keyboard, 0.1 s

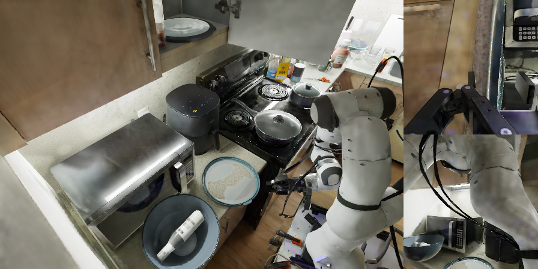R 335 913 554, -97 25 3, -25 -97 7, 53. Camera 930, 0 70 71, 100 0 0

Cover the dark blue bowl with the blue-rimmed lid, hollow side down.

> a10 f3 w3
